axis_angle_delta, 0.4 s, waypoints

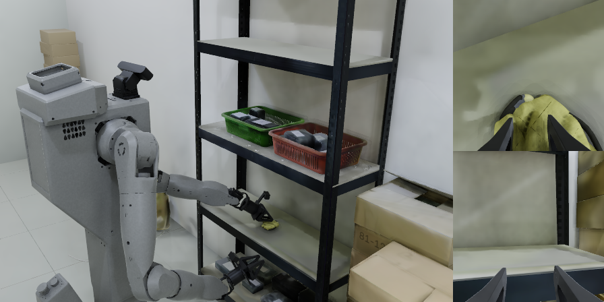R 462 -335 36, 87 -27 42, -30 -95 0, 41. L 751 -121 37, 68 -45 -57, -55 -83 0, 29. Base. Camera -707 -1443 1096, 63 70 -34, 75 -67 0

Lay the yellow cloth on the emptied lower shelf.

right position: 0.1 0.1 0.0; rotation: 0.99 -0.14 0.05 0.3; gripper: 4.1
left position: -1.1 0.5 2.6; rotation: 0.97 0.10 -0.23 0.6; gripper: 3.0
base: 0.0 0.0 0.0
